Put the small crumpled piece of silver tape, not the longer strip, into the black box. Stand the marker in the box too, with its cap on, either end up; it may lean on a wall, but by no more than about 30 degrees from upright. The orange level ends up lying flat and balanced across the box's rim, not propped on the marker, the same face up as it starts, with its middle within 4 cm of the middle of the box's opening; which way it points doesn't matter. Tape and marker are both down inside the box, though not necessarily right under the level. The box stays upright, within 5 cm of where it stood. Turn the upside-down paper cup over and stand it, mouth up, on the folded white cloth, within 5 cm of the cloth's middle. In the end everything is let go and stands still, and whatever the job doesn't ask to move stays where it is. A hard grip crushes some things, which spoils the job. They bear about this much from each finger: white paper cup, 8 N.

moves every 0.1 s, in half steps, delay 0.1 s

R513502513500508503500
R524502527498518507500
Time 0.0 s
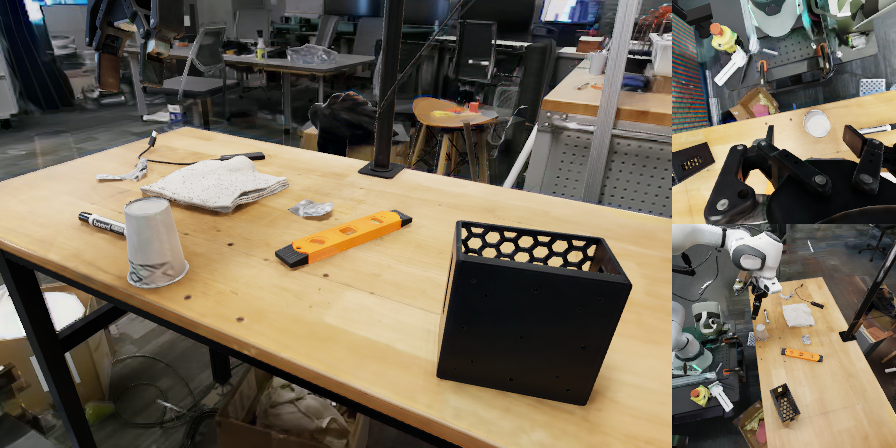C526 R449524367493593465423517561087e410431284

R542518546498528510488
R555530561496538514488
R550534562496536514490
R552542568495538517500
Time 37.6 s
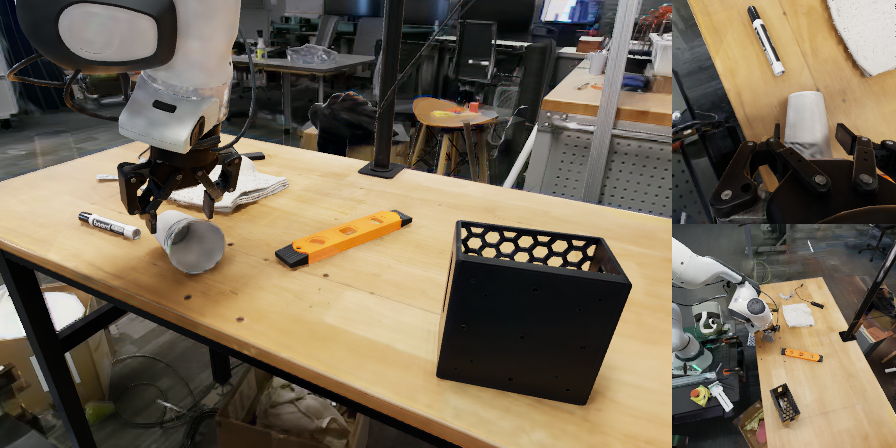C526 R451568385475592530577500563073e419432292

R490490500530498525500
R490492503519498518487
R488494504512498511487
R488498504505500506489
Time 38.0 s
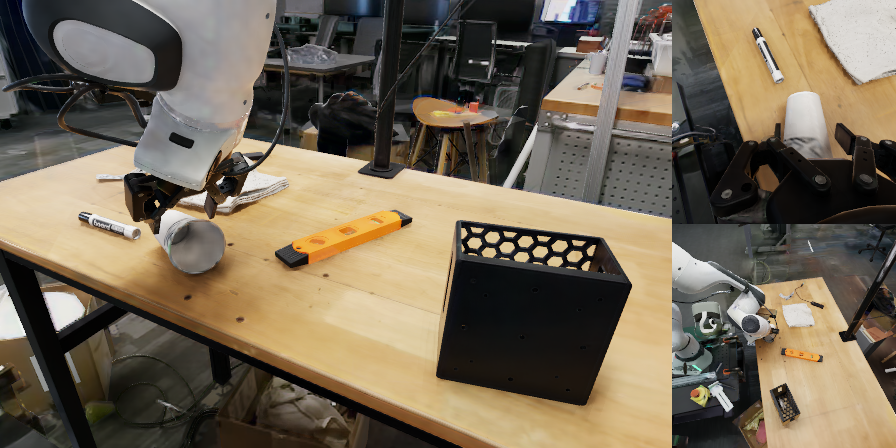C526 R452567384466584543577499564066e421432291

R488498504
R491500505
R493500503
R494500502
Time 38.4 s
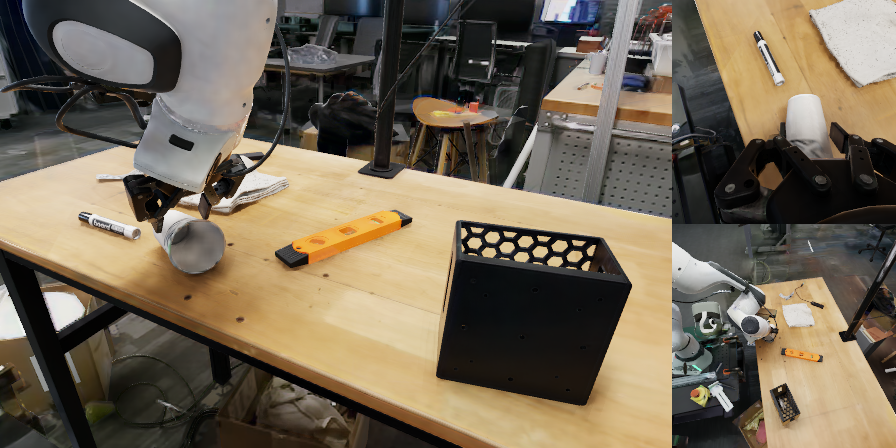C526 R451567385465583544577499564060e421432291

hold
hold
hold
hold
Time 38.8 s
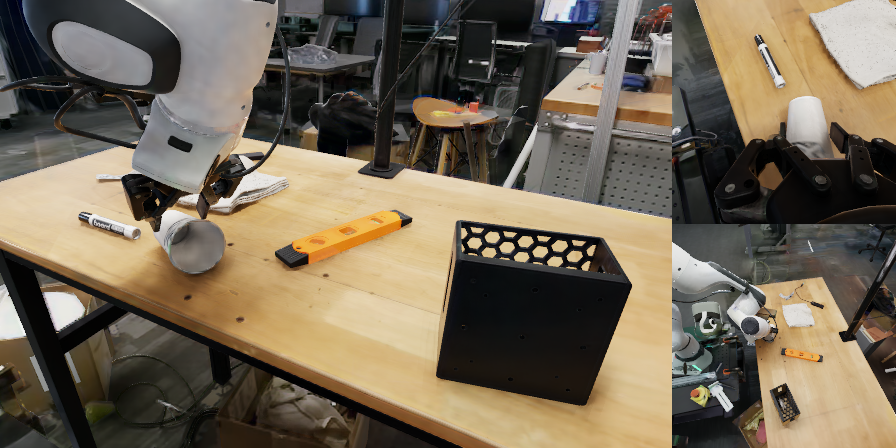C526 R450567385464582544577500563060e421432291

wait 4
R502506499
R503510500
R503516500
R504520502
R504520502
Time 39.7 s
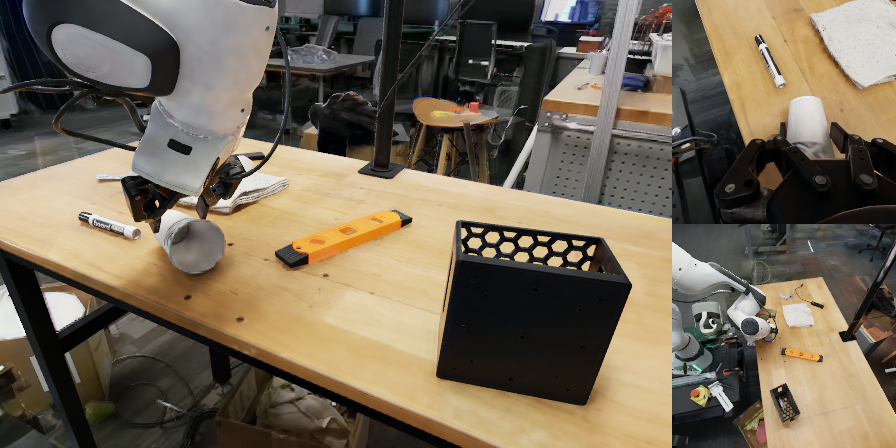C526 R450568385464582545577500563060e421432291

R504522502
R504526502
R504524502
R507522502
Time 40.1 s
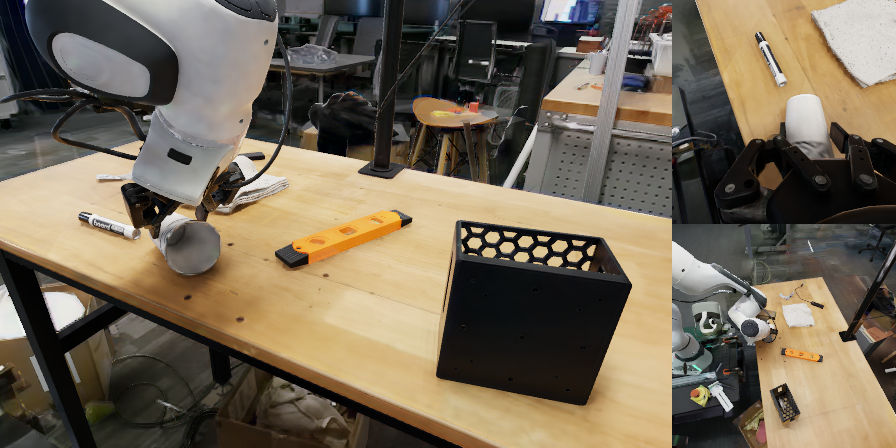C526 R450570385463581545577500564060e422433293

R509520505
R511520507
R511522507
R511524507
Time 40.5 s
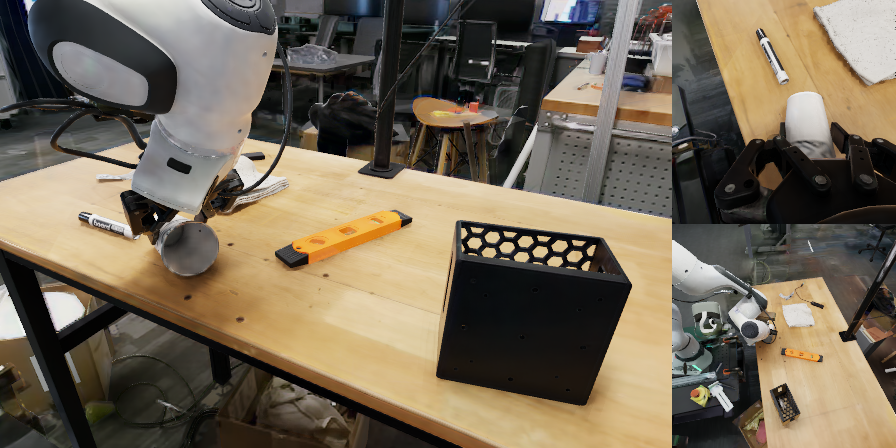C526 R449571384463581545577500564061e422433294

R511528507
R512532506
R512536506
R500500500500500500500
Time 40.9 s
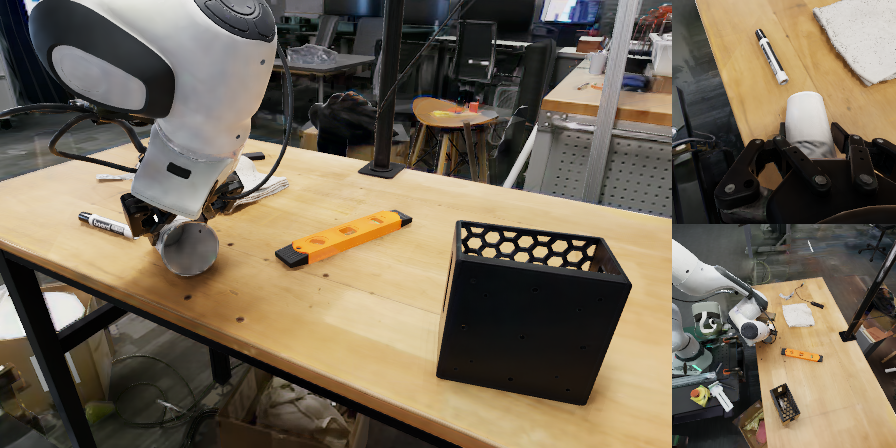C526 R449572385463581546577499563061e422433295

hold
hold
hold
R500478503497498497500
R501456504495498497500
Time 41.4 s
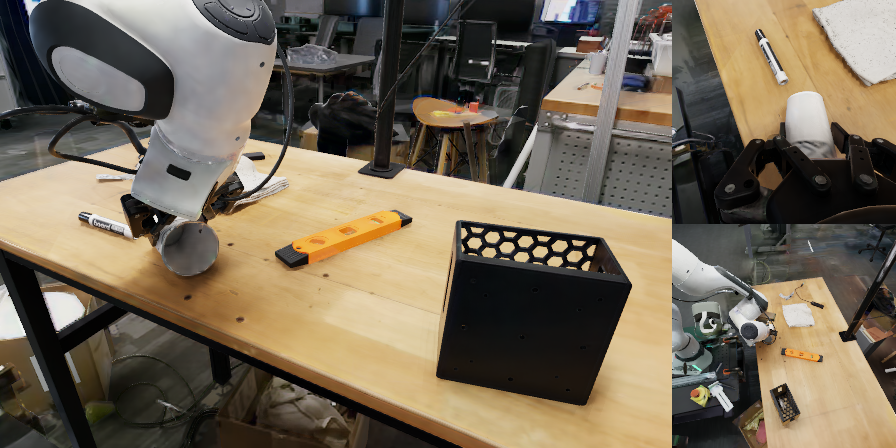C526 R449572385463580546577499563061e422433295

R499442521484492487500
R499434540477488480500
R496442559470486473500
R497456572468486467500
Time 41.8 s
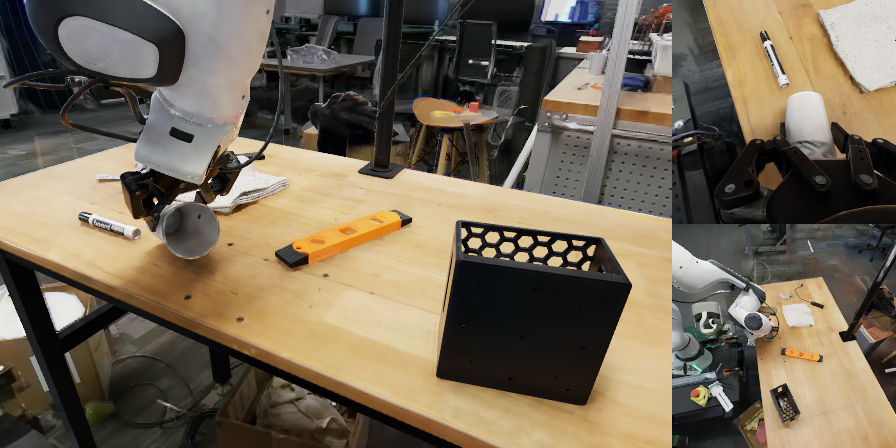C526 R449566387465586538573500568061e421432292

R499472578467486465500
R503484580467484462500
R507494585467484462500
R508500586467484462500
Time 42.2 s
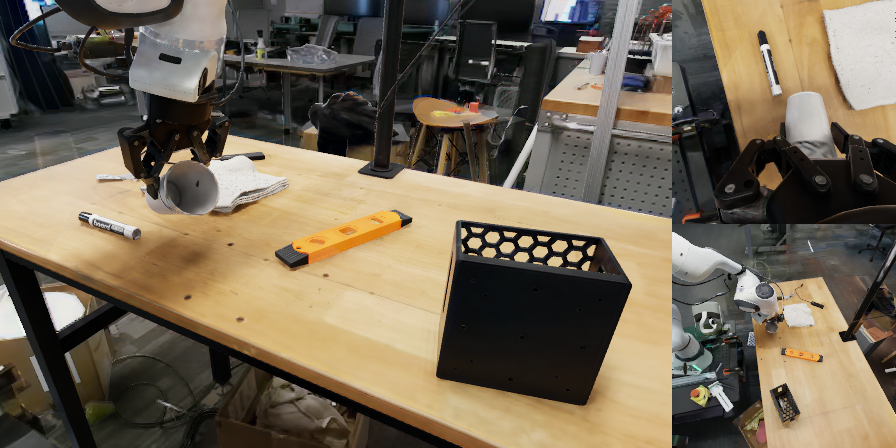C526 R447560396478595521565499576061e419433294

R508502589467484462500
R507502592467484460500
R507500592469484458500
R507498595470484457500
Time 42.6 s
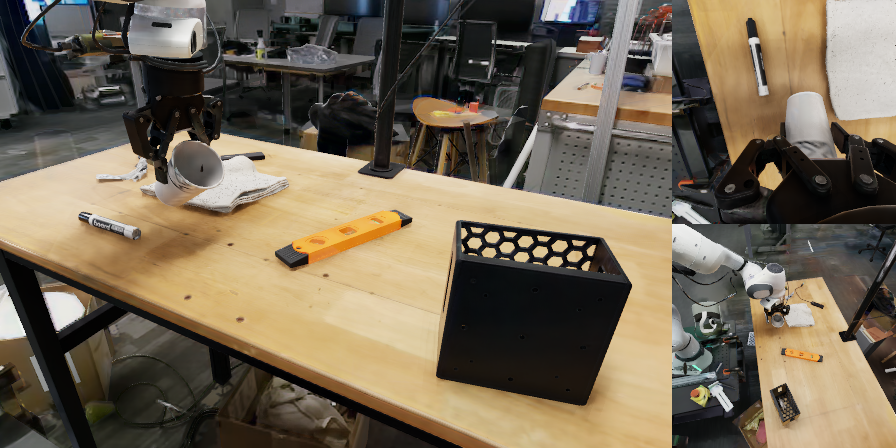C526 R447559405496600504556499583061e419435304

R505498596473484457500
R505496599475484456500
R505496599476484455500
R505496601478484454500
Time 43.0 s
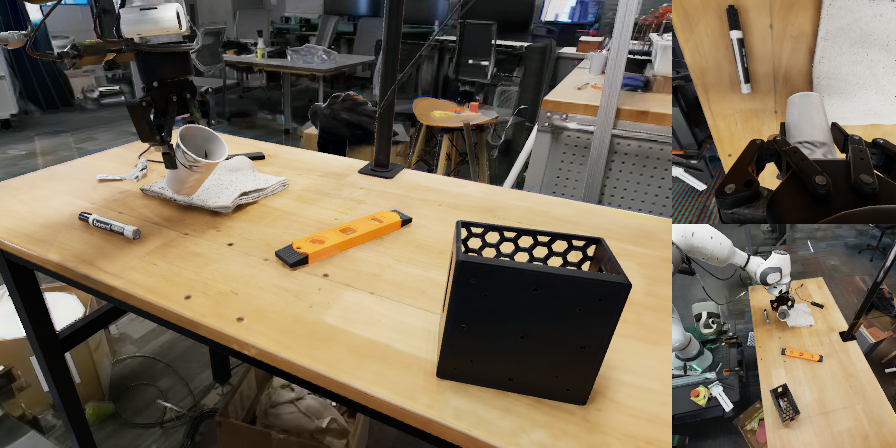C526 R447558415517598491547500588061e418439316

R505498601480484452500
R503498603480484452500
R502500601482484453500
R502502601484484451500
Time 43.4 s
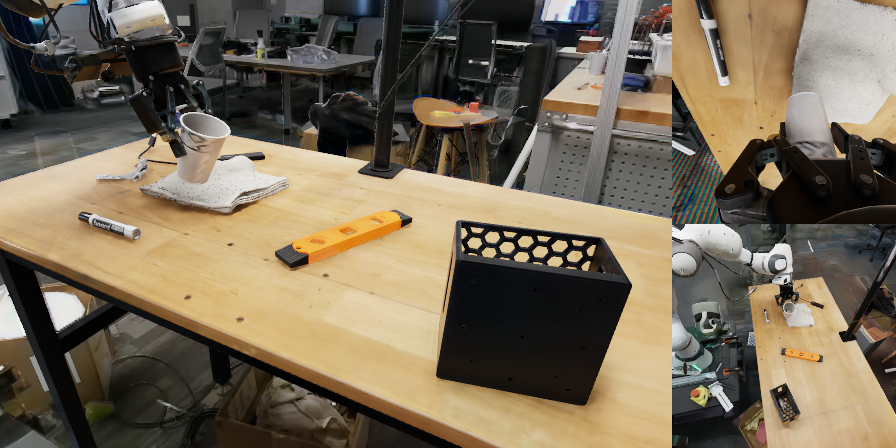C526 R447556426539590483538501593061e415446328

R503504580491488463500
R503506574492490465500
R506506567495490468500
R506502565495490468500
